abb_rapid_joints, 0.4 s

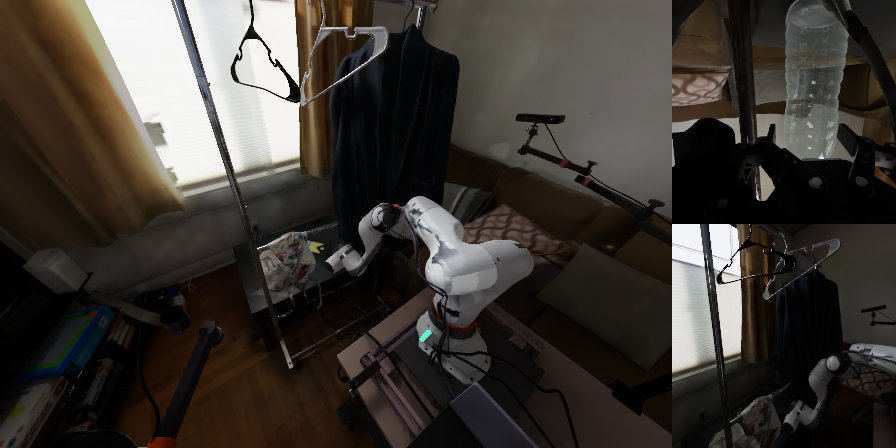R joints -20 93 25 -71 -128 85 153, 624 -251 132, 22 -97 -10, 97 23 0, 83. Camera -107 489 1069, 65 -44 -62, -56 -83 0
MoveAbsJ [-20.0,93.4,25.4,-70.9,-127.8,84.9,152.8], vmax, fine, tool0;
g_MoveTo 82.9;

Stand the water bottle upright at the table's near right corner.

MoveAbsJ [-17.5,91.2,27.8,-77.6,-127.7,80.1,154.9], vmax, fine, tool0;
g_MoveTo 82.6;
